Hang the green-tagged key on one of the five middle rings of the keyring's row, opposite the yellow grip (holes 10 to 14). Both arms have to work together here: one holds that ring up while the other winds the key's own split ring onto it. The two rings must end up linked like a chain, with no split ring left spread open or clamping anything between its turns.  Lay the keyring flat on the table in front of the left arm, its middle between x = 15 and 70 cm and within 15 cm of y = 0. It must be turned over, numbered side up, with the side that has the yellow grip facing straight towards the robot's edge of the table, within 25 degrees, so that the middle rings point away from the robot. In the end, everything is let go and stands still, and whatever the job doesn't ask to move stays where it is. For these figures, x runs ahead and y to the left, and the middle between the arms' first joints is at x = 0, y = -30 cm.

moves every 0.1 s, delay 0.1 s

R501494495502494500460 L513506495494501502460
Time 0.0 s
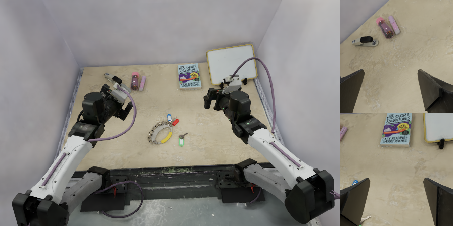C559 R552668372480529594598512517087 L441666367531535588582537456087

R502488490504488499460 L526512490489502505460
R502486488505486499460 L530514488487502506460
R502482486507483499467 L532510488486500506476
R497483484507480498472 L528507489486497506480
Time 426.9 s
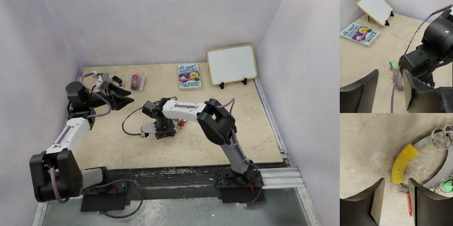C559 R496719354501600499470501595038 L457656364591502541541487410040

R499510501
R499509502
R500511501
R500500500
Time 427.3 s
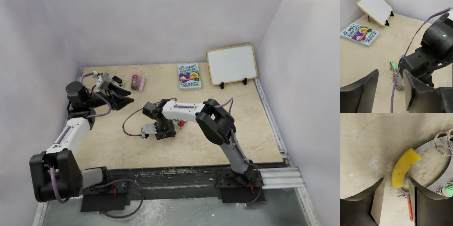C559 R496721354501600499470501595038 L457656364591502541541487410040

hold
R500499500
R500498500
hold
R499500500500500500488
R499502501500500501488
R499501501500500501481
R499502500500500501489
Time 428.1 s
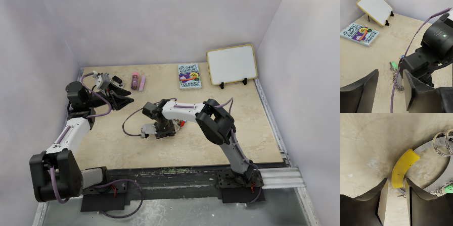C559 R496721354501600500470500596024 L457656364591502541541487410040

R500501499499500500492
R501501498
R501501498
R501501498
R501501498499500500481
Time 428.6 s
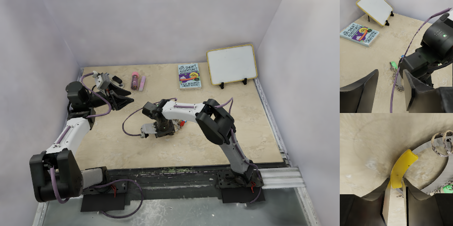C559 R496721354500600501470499596019 L457656364591502541541487410040

R500501498499500500481
R501501498499500500482
R501501498
R501501498
R501501498
R500501498
R501501498
R501501498
R501501498
R501501498
R501501498
R501501498
R501501498
R501501498
R501493498
R501486498
R503475498499500506490
R506464498499500511490
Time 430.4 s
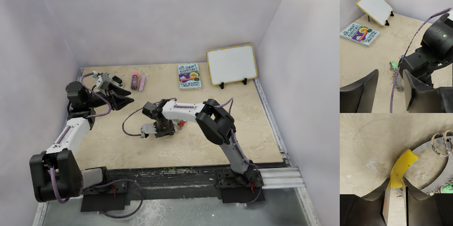C559 R496721354500600500470500596019 L457656364591502541541487410040

R509452498499499519490
R507440504502499526490
R503434512506499531490
R498434514508498533490
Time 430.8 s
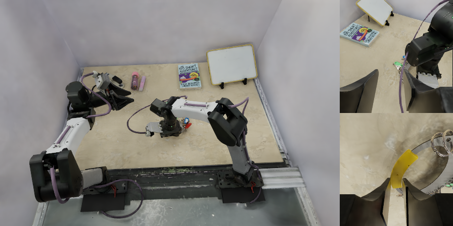C559 R503711350486599493474503596019 L457656364591502541541487410040

R494439513508497534490
R492443511507497534490
R485449511507497534490
R478452511508497534490
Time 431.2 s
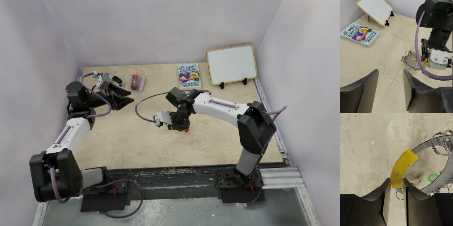C559 R506699351460592494477497597019 L457656364591502541541487410040

R471454510509496535490
R469454510509496536490
R468451511510497536490 L501500497499501500500
R468448513510498537490 L502499495
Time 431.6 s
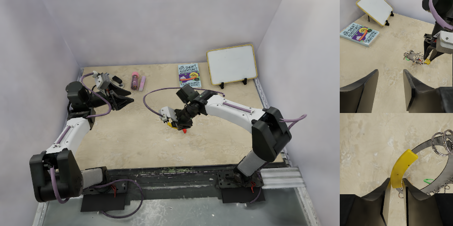C559 R503694349439579492478492597019 L457656364591502541541487410040

R468445513510499538490 L506498489498504500500
R469443513510500538490 L509496483497506500500
R470442513510500538490 L514493476497509500500
R469439513511500539490 L518491470497512500500
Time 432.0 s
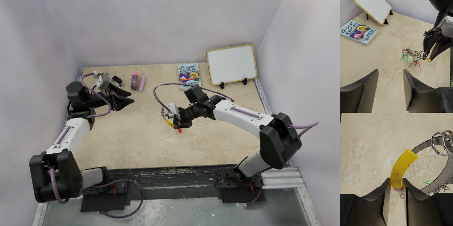C559 R498688349420560493483489598019 L458657363592503540540483410040

R470436513512499539490 L523490468497515500500
R471434513512500540490 L525491468496516500500
R472431513513500540490 L528493470495517500500
R474429512514500540490 L529495472495516499500
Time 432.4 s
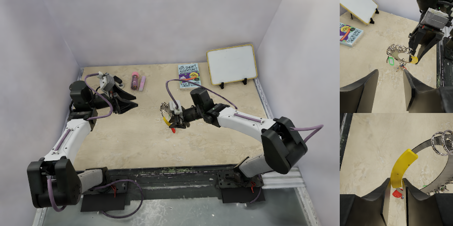C559 R493684349407536495490488599019 L465655355596505528528479406040

R479433512515500532490 L521495478497512499500
R481432512515500531490 L519496483497511499500
R484437511514500529490 L517496486497509499500
R486445509512501527490 L519496486496510499500
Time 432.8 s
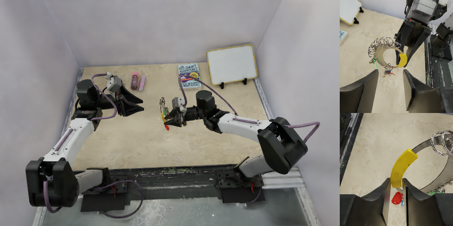C559 R488675349401516496494484599019 L471654351598505519520477405040

R490454507511501521490 L514498489496508499500
R493456507512501517490 L511498493497506500500
R495458508513502513490 L510498495497506500500
R496464507512502511490 L512497494498506500500
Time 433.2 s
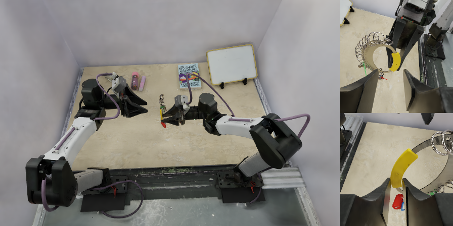C559 R486670350400502496496483599019 L475654348599505513514474404040

R497470507511502509490 L512499494497506499500
R497472507510502508490 L510501494497505499500
R498475507510502507490 L509500496498505499500
R498479506508502505490 L510500496498505500500
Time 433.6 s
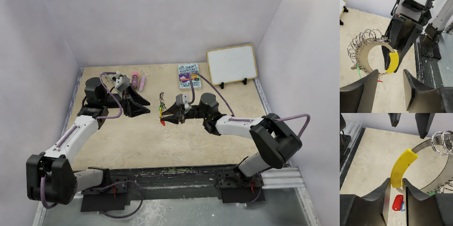C559 R486667350400499496497480598019 L478654347599505509510472404040

R498483505506502504490 L508500496499504500500
R499486504505501503490 L506498497500503500500
R499488504504501502490 L503498497
R499490504503501502490 L502498498
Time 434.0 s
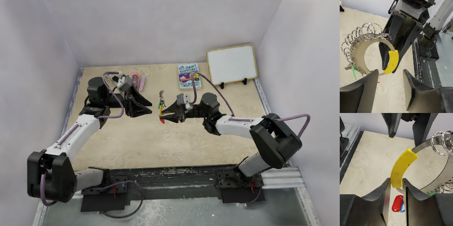C559 R485664351400496496497476597019 L480654347600505507508471405040

R500494502 L502498498
R501498501 L502498498
L502498498
L502499498
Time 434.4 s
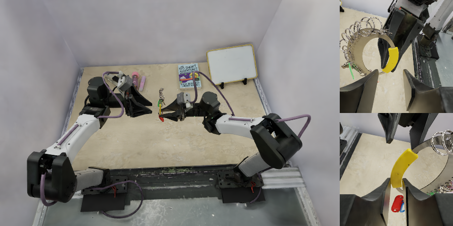C559 R485662351400495497498474597019 L480654347600505506507472404040

hold
R500502500
R500502500
R500502500
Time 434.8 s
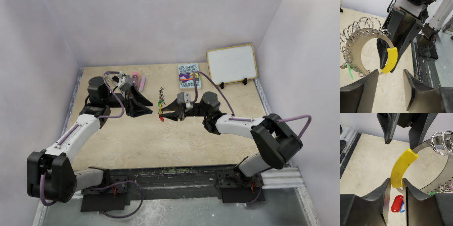C559 R485662351400494497499474597019 L480653347600505506507471404040

R500502500
R500502500
hold
R500502500
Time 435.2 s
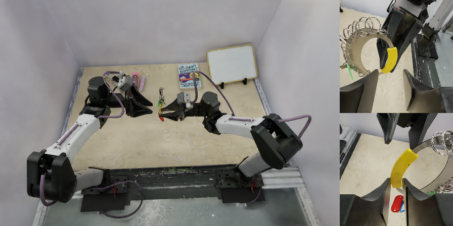C559 R485662351400494497499474597019 L480653347600505506507471404040

R500502500
R500502500
R500502500
hold
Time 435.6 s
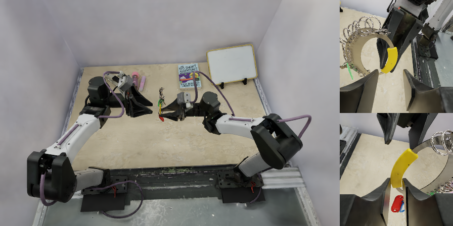C559 R485662351400494497499474597019 L480654347600505506507471404040

hold
hold
hold
hold
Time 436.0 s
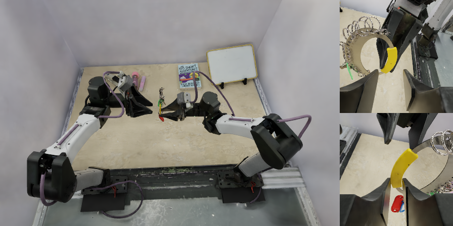C559 R485662351400494497499474597019 L480654347600505506507471404040

hold
hold
hold
hold
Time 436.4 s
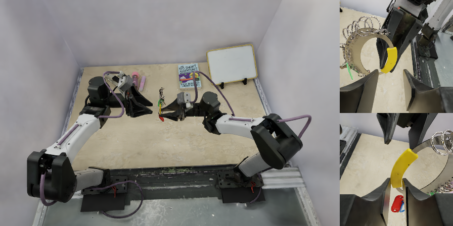C559 R485662351400494497499474597019 L480654347600505506507471404040

hold
hold
hold
hold
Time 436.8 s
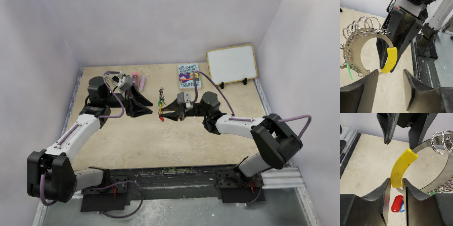C559 R485662351400494497499474597019 L480654347600505506507471404040

hold
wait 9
L507499500
L513498500
L515498500
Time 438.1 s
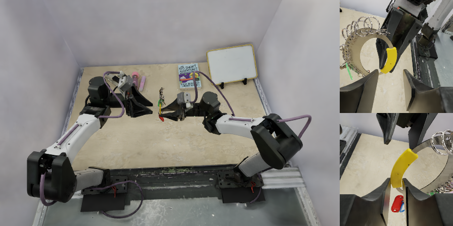C559 R485662351400494497499474597019 L482654345600505504505471404040

L514497504500498500490
L510497507500497499490
L510496508500496499493
L508497507500496499500
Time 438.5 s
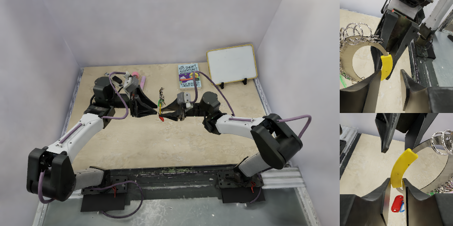C559 R485662351400494497499474597019 L486654345600505502503471404030

L509497506500496500500
L509497506500496500500
L508498506500496500500
L506498505500497500486
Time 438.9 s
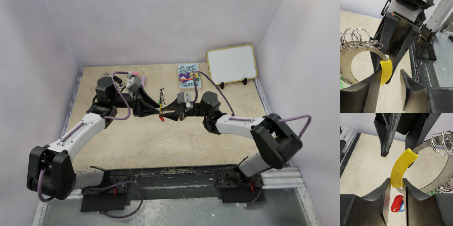C559 R486662352400494498499474597019 L488654346600505503504472404030

R499501498 L505498504500497500486
R499501497 L505498503500498499489
R499500497 L505496499
R499500497 L505497498
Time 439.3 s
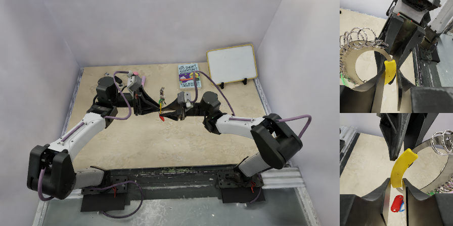C559 R486662352400495498500474597019 L488654347600505506507471405017

R499500497 L504496498
R499500497 L504497498501501499483
R499500497 L504497498501501499483
R499500496 L504497499501500499490
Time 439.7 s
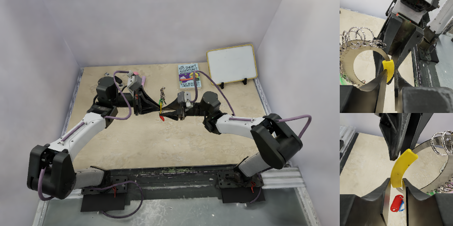C559 R486663353400495500501475597019 L488654346600505504505470405000

R498499494 L503498502
R498498494 L503497502
R498499494 L503498501
R498499494 L503498501
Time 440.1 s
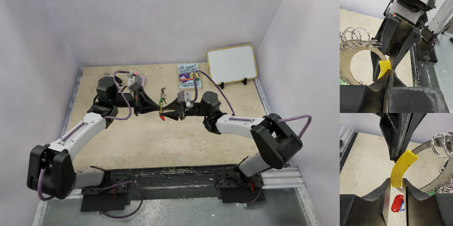C559 R486663353400495500501475597019 L488654346600505504506470405000

R498499494 L503498501
R498499494 L503498501
R498499494 L503498501
R498499495 L503498501
R498499494 L503498501
R498499494 L503498501
R498499494 L503498501
R498499494 L503498501
R498499494 L503498501
R498499494 L500498501
R498499494 L498498501
R498499494 L496498501501499500520
R498499495 L495498501501499500520
R498499495 L495498502501499500536
R498498495 L495498503501498500520
R499498495 L495498504501498500513
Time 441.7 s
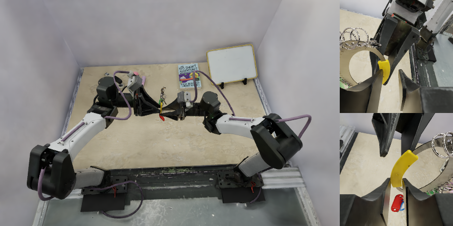C559 R486663353400495500501475597019 L488654346600505503504470405037

R499498496 L496498504
R499498496 L496498504
R499498496 L496498503
R499498497 L497498503
R500498499 L497498502
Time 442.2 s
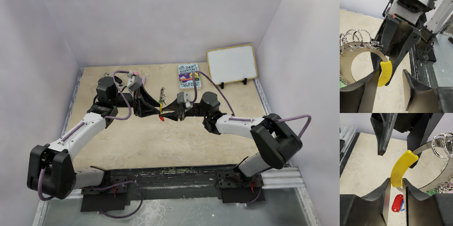C559 R485663350400495496497475597019 L488653346600505503504470405038

R503498505 L497498502
R504498508501504500490 L498499501
R503498507500504500490
R503498507500503500490
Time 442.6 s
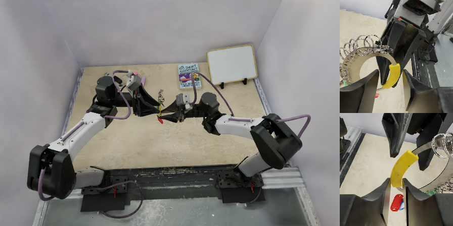C559 R484663349400495494495475597019 L487653347600505504505471405038

R503498506500503500490
R502498506500503500490
R501499504
R500499502
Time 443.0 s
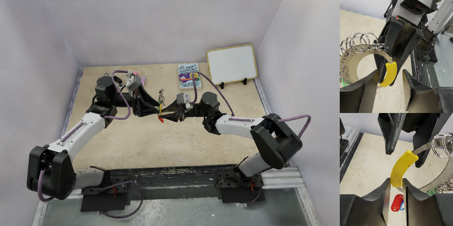C559 R485663351400495496497475597019 L487653346600505504505471404038

hold
hold
hold
hold
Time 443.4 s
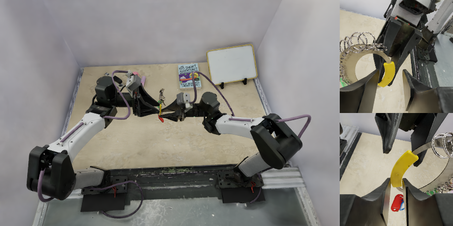C559 R485663351400495497498475597019 L487653346600505504505471404038

R500498499
R500498499
hold
hold
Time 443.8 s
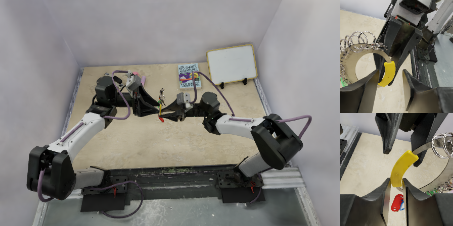C559 R485663351400495497498475597019 L487653346600505504505471404038

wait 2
L502502500
L504503500
L506503500
L507504500
L507504499
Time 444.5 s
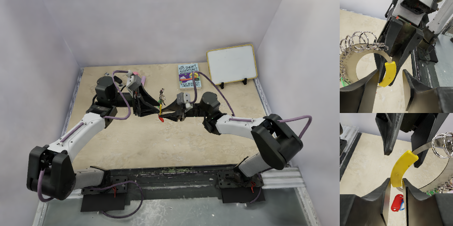C559 R485663351400495497498475597019 L488653346600505505506471404038

L506505500
L505505501
L504505501
L503505501
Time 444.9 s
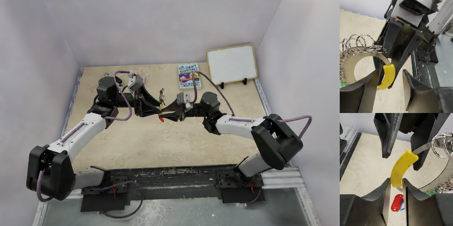C559 R485663351400495497498475597019 L489653346600505505506472404038

L502505501
L502505501
L502505501
L502506500
